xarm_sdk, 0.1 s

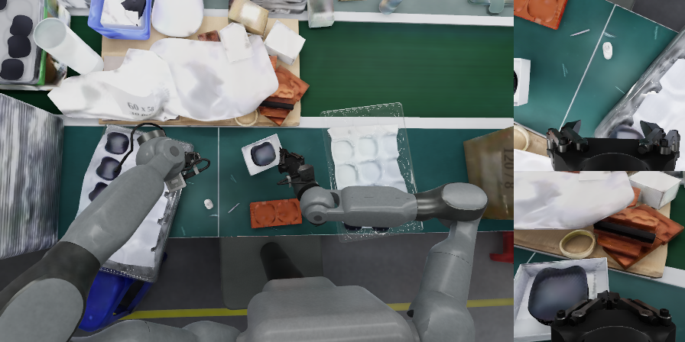R 478 6 90, 64 22 -73, 28 -96 -4, 3. L 410 327 217, 0 0 -100, -38 92 0, 89. Camera 322 153 1128, 8 -6 -100, -5 -100 5
right.set_servo_cartesian([478.2, 6.0, 90.3, -176.5, -42.8, 13.7])
right.set_gripper_position(24)
left.set_servo_cartesian([410.3, 327.1, 217.4, -180.0, -0.2, -157.5])
left.set_gripper_position(843)

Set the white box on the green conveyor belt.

right.set_servo_cartesian([486.1, -31.5, 89.8, -177.2, -42.7, 12.6])
right.set_gripper_position(8)
left.set_servo_cartesian([410.5, 326.9, 217.1, -179.9, -0.1, -157.5])
left.set_gripper_position(850)
